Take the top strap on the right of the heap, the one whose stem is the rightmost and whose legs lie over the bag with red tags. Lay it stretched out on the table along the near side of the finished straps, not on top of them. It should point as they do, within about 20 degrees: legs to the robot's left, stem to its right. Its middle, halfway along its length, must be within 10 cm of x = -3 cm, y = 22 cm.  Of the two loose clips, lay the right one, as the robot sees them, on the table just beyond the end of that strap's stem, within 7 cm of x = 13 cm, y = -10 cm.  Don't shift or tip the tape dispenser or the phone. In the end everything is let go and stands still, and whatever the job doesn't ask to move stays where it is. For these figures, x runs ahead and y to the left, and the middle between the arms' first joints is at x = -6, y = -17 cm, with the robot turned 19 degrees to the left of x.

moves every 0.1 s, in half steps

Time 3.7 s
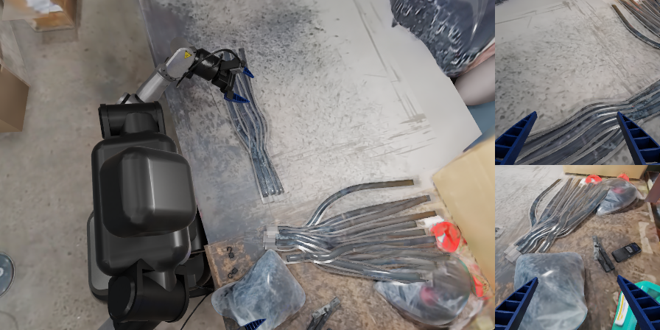C574 R515762195568558545555501416102e404718180 L497769402579559486485497401102e398749369

L485504521499492502500e494498498
L446516578496468507500e478494491
L381530646492436514500e458490481
L309532693490412518500e440482472
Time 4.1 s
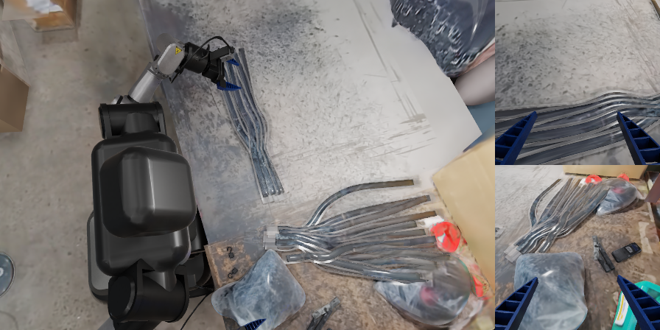C574 R515762195568558545555501416102e404718180 L481772422576565508517493402102e393748367

L241522704494398519500e429474464
L329508620499438510500e455484476
L306494599500436508500e456480474
L228478613502412509500e446472465
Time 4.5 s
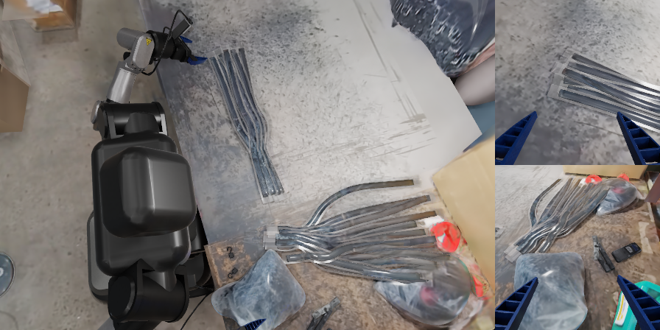C574 R515762195568558545555501416102e404718180 L436773452554571545568494427102e382744361

L294482576502438509500e459478475
L325472542505450506500e467480478
L306462536505444504500e466478475
L330466524505454506500e471480479
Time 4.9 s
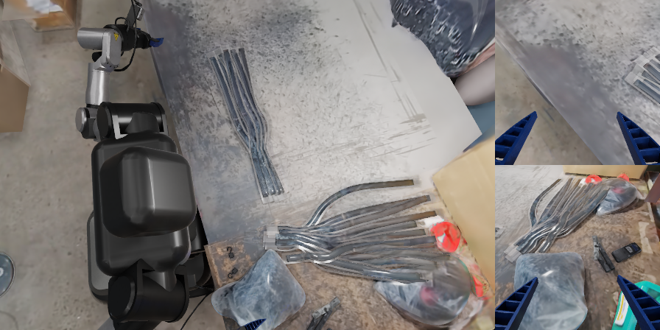C574 R515762195568558545555501416102e404718180 L396767462528571564592499461102e375739356

L435484508503482503500e490492493
L487496502
hold
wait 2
R501502504e502502499
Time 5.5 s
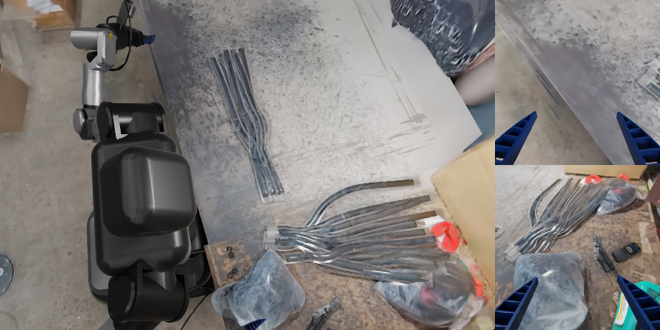C574 R515762195568558545555501416102e404719180 L391766463524571566594500465102e373738355

R507508517506498502500e509508497
R514514536513498506500e521518494
R521520554519496508500e532528491
R526526574522492511500e543534490
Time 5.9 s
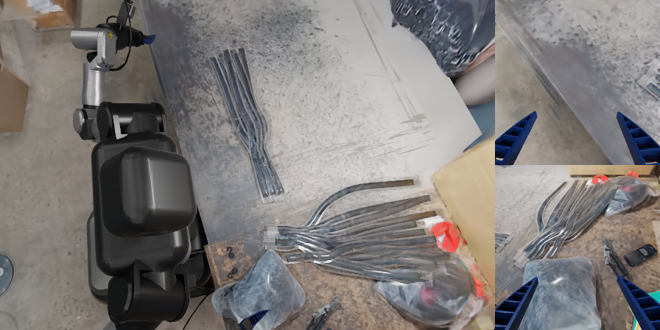C574 R518766203564556552556512418102e409723179 L391766463524571566594500465102e373738355

R529530592525490514500e555540489
R530528609526486516500e566542490
R528528623527484521500e576544491
R523528632525482522500e585542494
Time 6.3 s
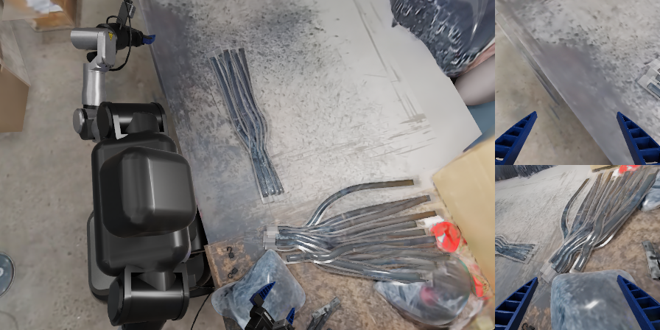C574 R523772225552553567559535427102e422731177 L391766463524571566594500465102e373738355

R516528641522478525500e592538498
R508526642517476528500e602534501
R500524640510476528500e607526505
R489526634503474530500e610518508
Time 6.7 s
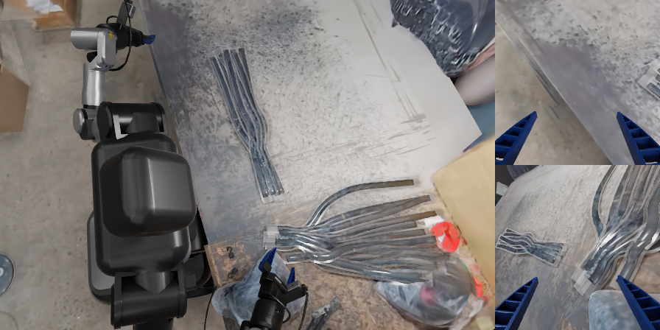C574 R524778253529554579559555441102e442737178 L391766463524571566594500465102e373738355

R480530621495474530500e613508513
R477532604488476528500e614498515
R475538584482478526500e611488519
R479542563474482524500e610478522
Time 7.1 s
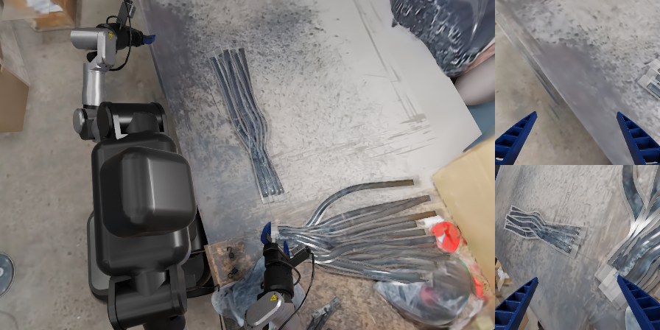C574 R519786273505565576554562443102e464736181 L391766463524571566594500465102e373738355

R484546539467486519500e603470525
R495546517462490514500e597462525
R506546493458494508500e589454524
R520540475457500504500e580450524
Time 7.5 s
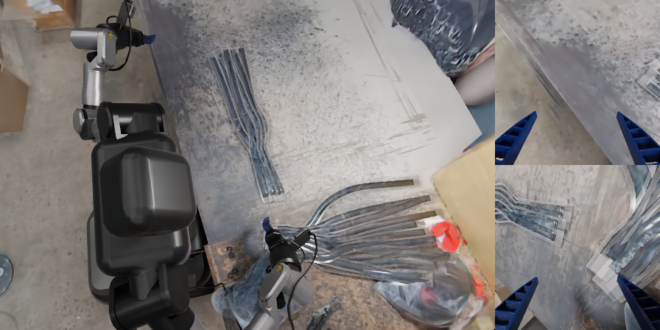C574 R519796275494583555550550430102e483728186 L391766463524571566594500465102e373738355

R532534462456504499500e570446523
R543528448457508496500e562444523
R551520440461510490500e551444517
R557512434464512489500e542446514
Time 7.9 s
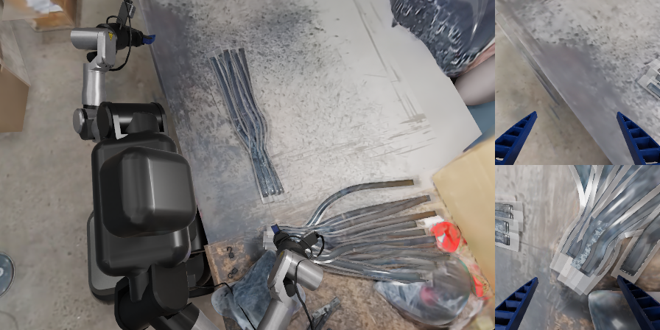C574 R527801264500596529546526415102e495718190 L391766463524571566594500465102e373738355

R557504434468514488500e535450515
R556496439472514488500e528454512
R550492444476512489500e522462511
R543490454480510490500e518468510
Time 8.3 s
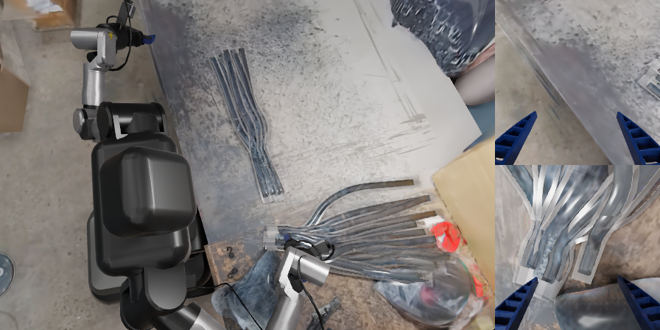C574 R538801252509599510538506408102e500709192 L391766463524571566594500465102e373738355

R533492466486508492500e513476506
R521494479492504493500e505486504
R509498490e502494501
hold
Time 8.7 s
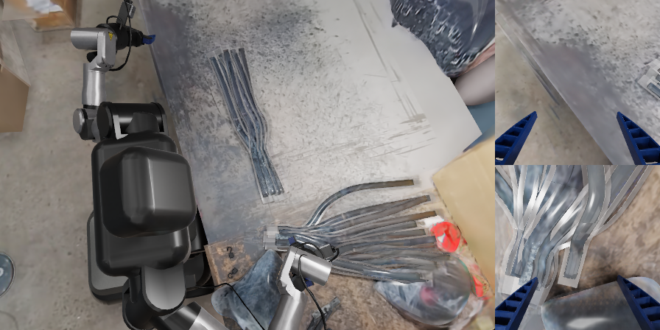C574 R541800249513599505535500406102e502707193 L391766463524571566594500465102e373738355

hold
hold
hold
R500512500499506504488
R501522502500512508488
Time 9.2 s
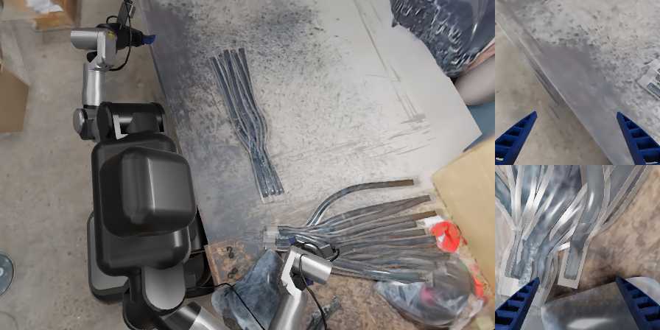C574 R541801249512599504533500406095e502708194 L391766463524571566594500465102e373738355

R499530504500516508473
R501530502498516508479
R499532502497516510488
R499522502498512508500
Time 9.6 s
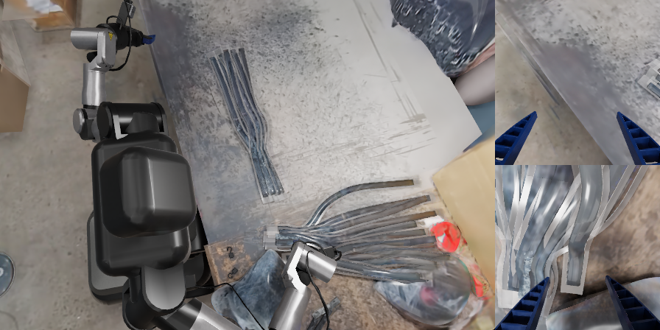C574 R542807249506600502522500403072e504711199 L391766463524571566594500465102e373738355

R499522502498512506482
R499526504498514508482
R499528504498516508489
R499518502498510506500
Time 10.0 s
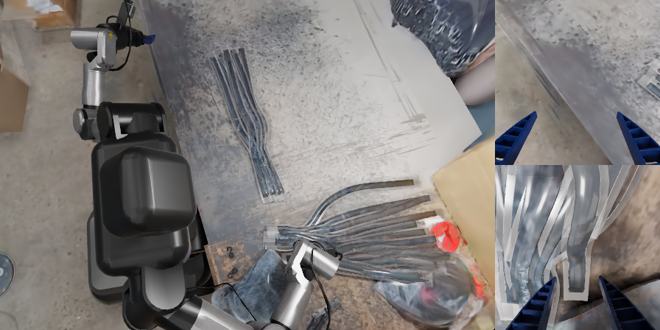C574 R542811250502600500513500401054e504714203 L391766463524571566594500465102e373738355

R498516499499506504493
R500518500499508504493
R498520501499506504495
R498520501
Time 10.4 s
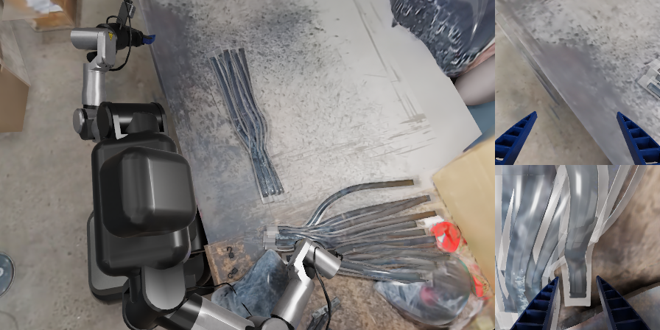C574 R542815250500600499509499400048e505716206 L391766463524571566594500465102e373738355

R498520499e502500507
R498520499e501500504
R501510498
R500504500500498500460
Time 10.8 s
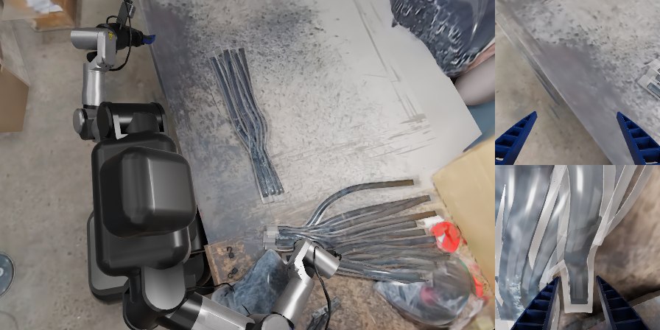C574 R542817250500600499509499400041e505717207 L391766463524571566594500465102e373738355

R501502498500500500460
R501502498500500500466
R501502498500500500479
R498502499500500500480
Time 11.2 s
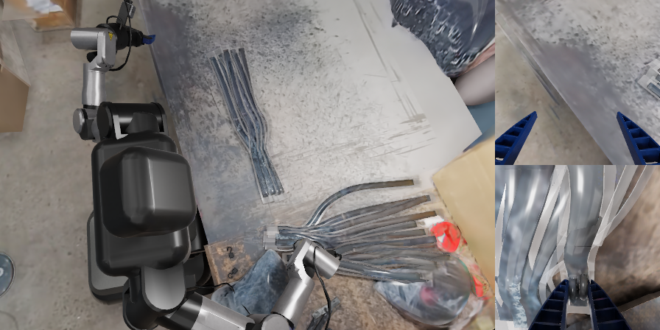C574 R542817250500600499509500400021e505716207 L391766463524571566594500465102e373738355

R498500499500500500480
R498490499
R500478500
R502470501
R503466503
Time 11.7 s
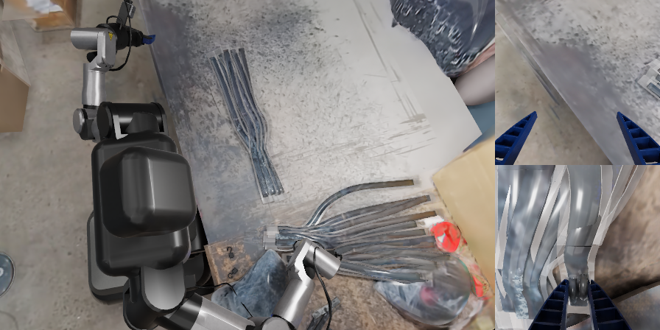C574 R541814250499600499509499400021e505715205 L391766463524571566594500465102e373738355

R503468503
R503482505
R501492504
hold
